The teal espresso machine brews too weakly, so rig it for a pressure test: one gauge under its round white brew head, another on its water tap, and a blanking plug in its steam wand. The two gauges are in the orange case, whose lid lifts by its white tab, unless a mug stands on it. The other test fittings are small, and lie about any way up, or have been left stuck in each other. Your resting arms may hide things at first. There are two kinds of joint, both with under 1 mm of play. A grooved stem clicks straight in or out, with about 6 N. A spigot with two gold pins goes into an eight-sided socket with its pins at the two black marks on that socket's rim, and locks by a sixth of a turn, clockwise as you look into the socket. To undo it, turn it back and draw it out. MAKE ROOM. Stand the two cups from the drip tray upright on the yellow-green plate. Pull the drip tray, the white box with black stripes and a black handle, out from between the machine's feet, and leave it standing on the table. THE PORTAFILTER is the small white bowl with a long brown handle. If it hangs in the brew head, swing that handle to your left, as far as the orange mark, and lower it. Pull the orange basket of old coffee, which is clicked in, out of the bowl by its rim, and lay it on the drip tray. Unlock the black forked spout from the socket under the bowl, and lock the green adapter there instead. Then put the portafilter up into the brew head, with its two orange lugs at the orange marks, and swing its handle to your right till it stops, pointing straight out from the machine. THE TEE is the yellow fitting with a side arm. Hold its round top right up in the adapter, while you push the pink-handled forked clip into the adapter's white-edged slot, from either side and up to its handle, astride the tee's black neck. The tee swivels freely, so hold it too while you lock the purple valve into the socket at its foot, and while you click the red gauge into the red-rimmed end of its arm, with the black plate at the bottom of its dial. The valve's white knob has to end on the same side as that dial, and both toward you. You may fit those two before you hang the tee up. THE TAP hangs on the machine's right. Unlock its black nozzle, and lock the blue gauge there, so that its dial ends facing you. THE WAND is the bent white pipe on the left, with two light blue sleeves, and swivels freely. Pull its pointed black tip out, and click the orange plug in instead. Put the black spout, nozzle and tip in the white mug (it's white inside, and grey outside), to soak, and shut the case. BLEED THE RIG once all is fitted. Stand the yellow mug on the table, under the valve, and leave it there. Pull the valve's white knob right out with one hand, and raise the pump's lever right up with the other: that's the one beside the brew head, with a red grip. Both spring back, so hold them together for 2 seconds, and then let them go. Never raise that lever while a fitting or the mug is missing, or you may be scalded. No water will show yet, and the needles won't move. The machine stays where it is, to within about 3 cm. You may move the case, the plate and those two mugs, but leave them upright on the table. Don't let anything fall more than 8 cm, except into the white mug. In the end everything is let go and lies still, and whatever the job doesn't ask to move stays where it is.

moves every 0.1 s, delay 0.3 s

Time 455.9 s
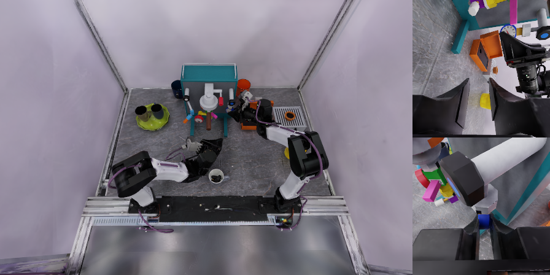C560 R525698402421520558560504580015 L510705363525526593533407517031

R498501503501473502490
R498501503501474502490
R498501503500474502490
R499501503500474502490
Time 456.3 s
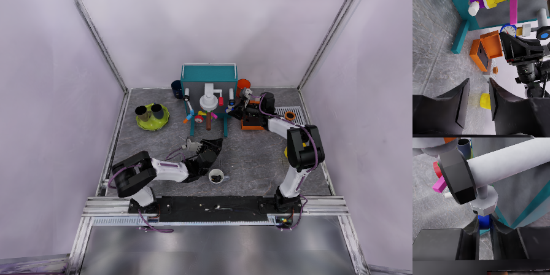C560 R524698402409519536538504593015 L510705363525526593533407517031

R500501504499475503490
R500501504500476503490
R501502503500483502490
R501505500501489503490
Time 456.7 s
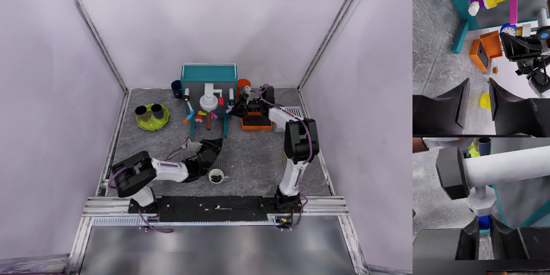C560 R524698403402518512513504599016 L510705363525526593533407517031

R500509495500493504490
R499511491496495505490
R499508494495496506490
R499504500497497508490
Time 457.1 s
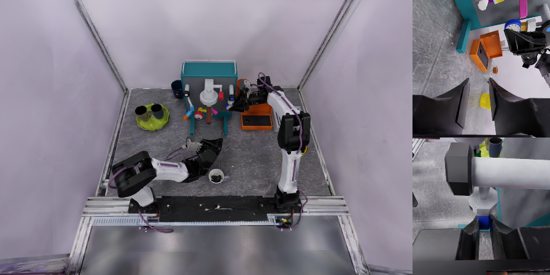C560 R524696406402520499499501600015 L509705363525526593533407517031

R498501505499498509490
R498500505498498510490
R498500505498498510490
R498500505498498510490
